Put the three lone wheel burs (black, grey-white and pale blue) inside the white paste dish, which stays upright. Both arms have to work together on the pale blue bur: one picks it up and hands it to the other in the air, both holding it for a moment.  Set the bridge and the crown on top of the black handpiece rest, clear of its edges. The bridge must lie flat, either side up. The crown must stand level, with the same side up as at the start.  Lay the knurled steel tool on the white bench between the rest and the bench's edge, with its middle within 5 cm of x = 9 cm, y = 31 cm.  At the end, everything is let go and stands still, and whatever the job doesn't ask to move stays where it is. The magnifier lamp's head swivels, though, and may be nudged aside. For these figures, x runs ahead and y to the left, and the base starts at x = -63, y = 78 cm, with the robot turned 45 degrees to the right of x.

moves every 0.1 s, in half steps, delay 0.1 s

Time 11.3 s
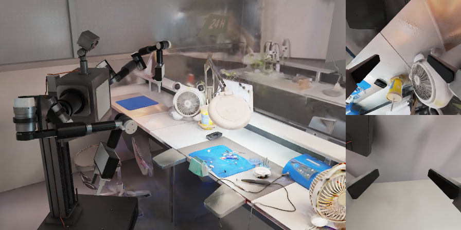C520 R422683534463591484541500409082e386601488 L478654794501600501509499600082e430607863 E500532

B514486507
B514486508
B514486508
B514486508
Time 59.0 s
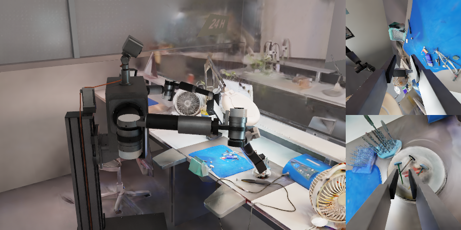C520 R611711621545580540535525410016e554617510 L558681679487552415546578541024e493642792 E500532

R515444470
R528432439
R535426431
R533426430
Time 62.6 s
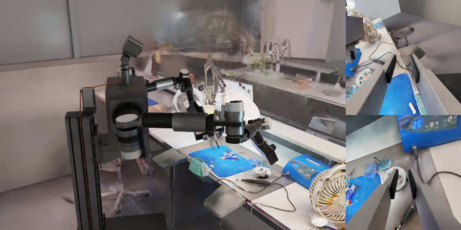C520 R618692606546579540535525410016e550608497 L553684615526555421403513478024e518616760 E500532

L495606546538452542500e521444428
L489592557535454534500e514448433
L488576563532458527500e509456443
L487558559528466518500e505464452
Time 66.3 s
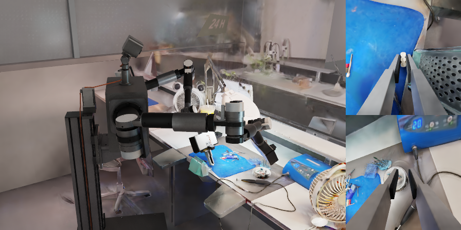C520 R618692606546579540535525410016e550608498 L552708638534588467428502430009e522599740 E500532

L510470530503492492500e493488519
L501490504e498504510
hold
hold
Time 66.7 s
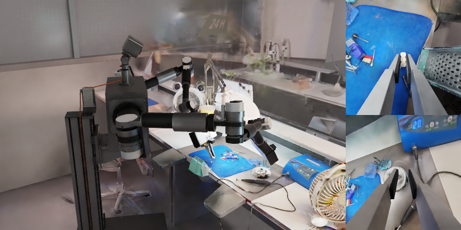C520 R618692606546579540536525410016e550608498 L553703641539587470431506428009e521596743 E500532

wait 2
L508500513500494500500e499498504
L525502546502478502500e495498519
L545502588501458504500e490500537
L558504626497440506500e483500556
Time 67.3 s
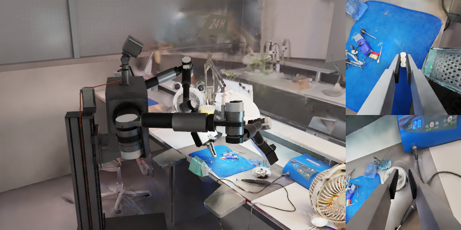C520 R618692606546579540535525410016e550608497 L558704651542588477444505417009e519596748 E500532

L561504659497426504500e478500567
L555502682497416504500e472502575
L539502694495412503500e466504578
L524502698498414500500e462504577
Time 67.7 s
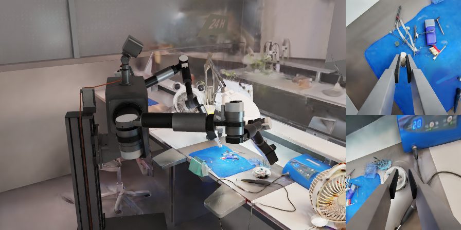C520 R618692606546579540535525410016e550608497 L570705690545589504504502400009e514597762 E500532

L506502687498418498500e461506571
L492500669498424498500e462508565
L485500641499436496500e465508555
L482500604499452496500e472506540
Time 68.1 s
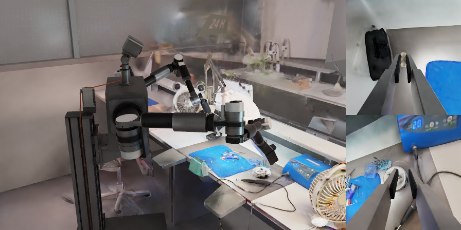C520 R618692606546579540535525410016e550608497 L570705727538588528559500419009e507598775 E500532

L487500561500472498500e484502524
L497500522500490500500e495500507
L500500502
hold
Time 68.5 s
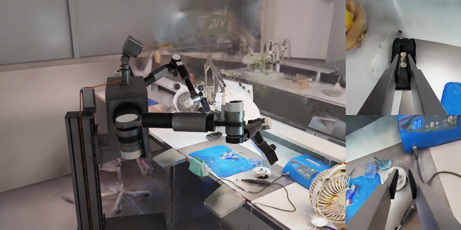C520 R618692606546579540536525410016e550608498 L568705735535588533568500427009e504599780 E500532

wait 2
L500506502e500508502
L501522504e503522507
L501526504e503526505
L500514502e502512502
hold
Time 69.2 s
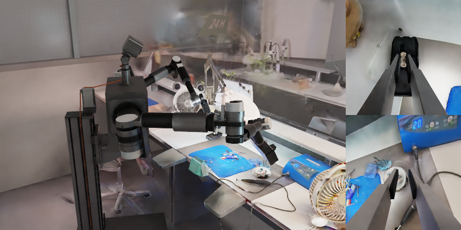C520 R618692606546579540536525410016e550608498 L568708735535588533568500427009e505601780 E500532

hold
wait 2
L500500500500500500514
L500500500500500500514
hold
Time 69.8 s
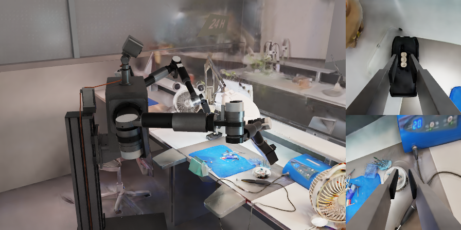C520 R618692606546579540536525410016e550608498 L568708735535588533568500427022e504601780 E500532

hold
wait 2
L500480502
L498458502
L497454481501496496500
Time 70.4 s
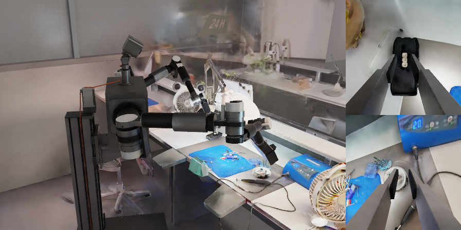C520 R618692606546579540536525410016e550608498 L568705736534588533568500427022e504600780 E500532

L494456461499492492500
L496476473499496496500e508500489
L501494492e502510500
hold
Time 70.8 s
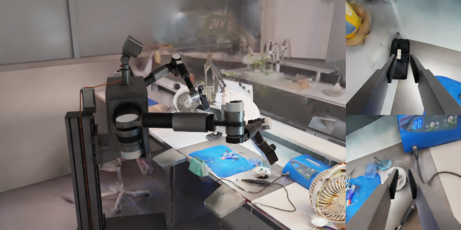C520 R618692607546579540536525410016e550608498 L567699731536587534571498429022e505597778 E500532

hold
hold
L502500484500502500500e508500489
L509506439500508502500e531500458
L512514380499518506500e553502417
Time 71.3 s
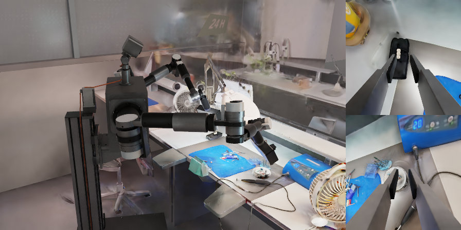C520 R618692607546579540536525410016e550608498 L568699726536587533569498428022e508598772 E500532

L504522329496526510500e567506383
L488528292494530513500e568512359
L465532272492532515500e561520343
L442534272492530515500e546526345
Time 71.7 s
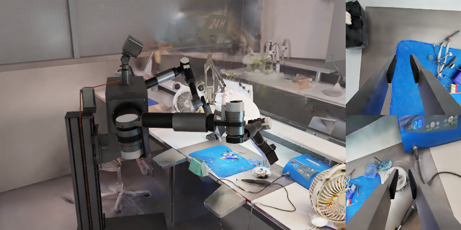C520 R618692607546579540536525410016e550608498 L566705683534592521553500415022e520600747 E500532

L428530297492528515500e530526357
L430524337492522513500e515522387
L454512404497512508500e507514430
L481504463500506502500e502506474
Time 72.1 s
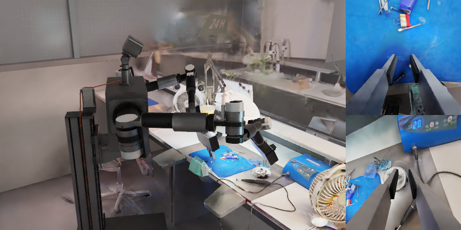C520 R618692606546579540535525410016e550608497 L552710649528595512539500408022e525605724 E500532

L497500493
hold
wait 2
L500508500e502506500
L502524500e502516498
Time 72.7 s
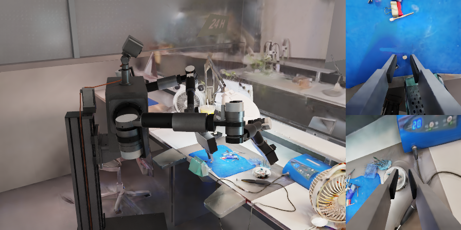C520 R618692606546579540535525410016e550608497 L552711648528595512538500407022e526606721 E500532

L502526500e503516496
L502514500e500506498
hold
hold
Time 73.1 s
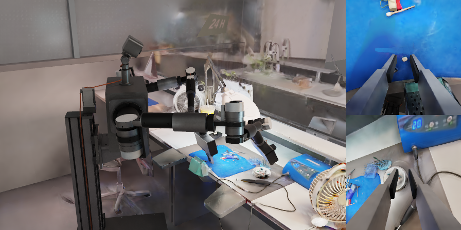C520 R618692606546579540535525410016e550608497 L552714648528595512538500407022e526608721 E500532

hold
hold
L500500500500500500485
L500500500500500500485
hold
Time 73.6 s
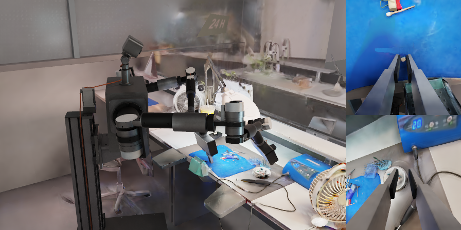C520 R618692606546579540535525410016e550608497 L552714648528595512538500407009e526608721 E500532

hold
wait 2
L498480502
L498460502
L504448529490500497500
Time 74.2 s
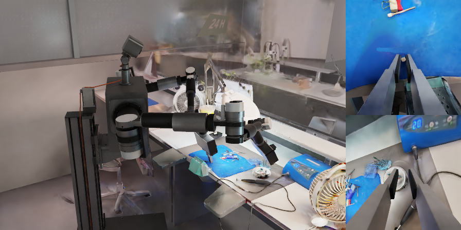C520 R618692606546579540535525410016e550608497 L552711648528595512538500408009e525606725 E500532

L505446557483500493500
L504468541491498495500
L502492512
hold
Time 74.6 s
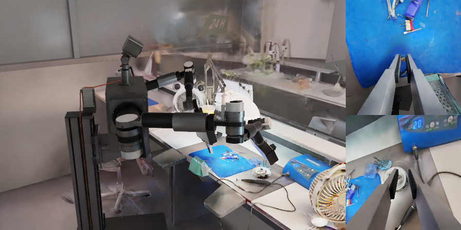C520 R618692607546579540536525410016e550608498 L552704656530595505539493408008e523602736 E500532

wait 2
L507498517e498498514
L527496563502494500500e491496547
L544496620504486501500e480496588
L549498667506482501500e465496620
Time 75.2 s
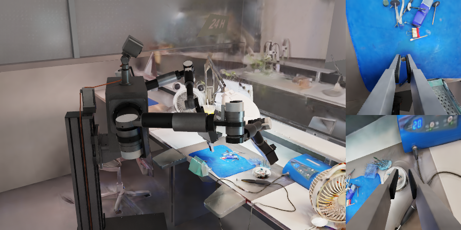C520 R618692606546579540535525410016e550608498 L557704669530595507543494410008e520601747 E500532

L543500695506480501500e449498638
L526502704506478503500e434502642
L504506697503478505500e423506634
L490508672501482504500e421510618
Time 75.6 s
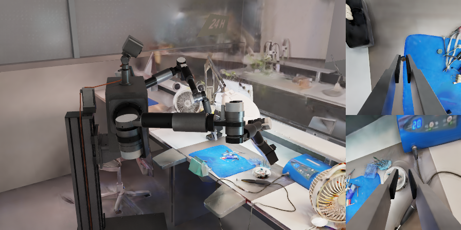C520 R618692606546579540535525410016e550608497 L563704711526595516555499417008e509602772 E500532

L482508631501486504500e434510587
L486506577500490502500e458506550
L493502529e483502520
L499500506
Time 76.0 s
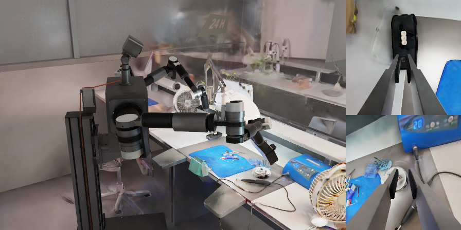C520 R618692607546579540536525410016e550608498 L560705730523596518562500421008e499603787 E500532

hold
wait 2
L500508500e502506498
L503522496e507514497
L503526496e509516495
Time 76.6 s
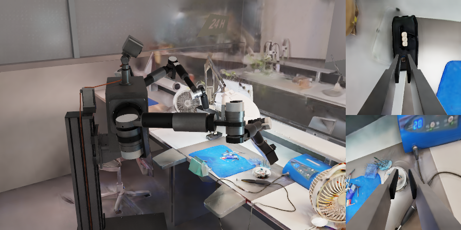C520 R618692607546579540536525410016e550608498 L561707730524595518561500421008e499604787 E500532

L500514498e504508499
hold
hold
hold
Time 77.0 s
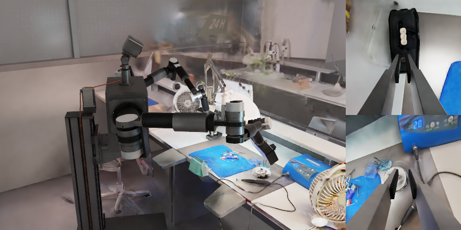C520 R618692607546579540536525410016e550608498 L561709729523596518561500421008e500605787 E500532

hold
L500500500500500500514
L500500500500500500514
hold
hold
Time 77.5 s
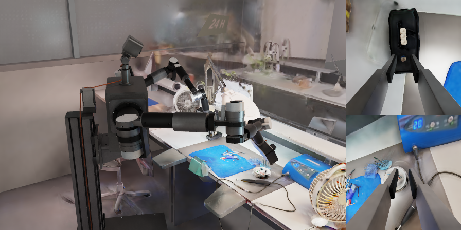C520 R618692607546579540536525410016e550608498 L561709729523596518561500421022e500605787 E500532

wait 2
L498480502
L497460504
L500462488502502500500
L500472472504502501500
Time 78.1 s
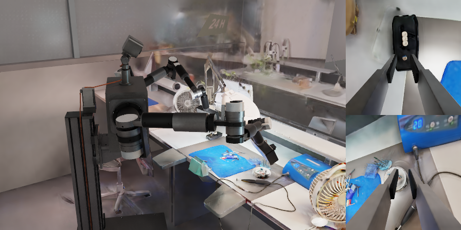C520 R618692607546579540536525410016e550608498 L560704729523595519561501421022e500603786 E500532

L501488482e512502488
L501498494e502510500
L500502498
hold
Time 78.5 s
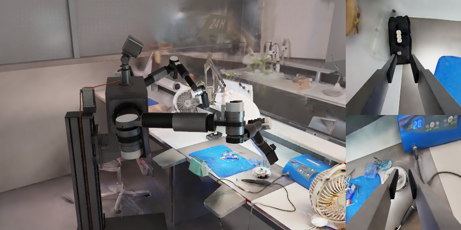C520 R618692607546579540536525410016e550608498 L561702726523595520560502420022e502602784 E500532

hold
L500500484500506500500e505500493
L503504440500526502500e525498469
L502510383499550506500e548496439
L493516337501566508500e565498409
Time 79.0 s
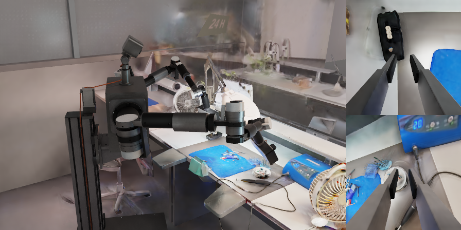C520 R618692607546579540536525410016e550608498 L561703713525596515543503410022e507602776 E500532

L475520306500576510500e570502389
L455522293498582510500e563506378
L440522298497580508500e553508381
L430520323497570508500e539510391
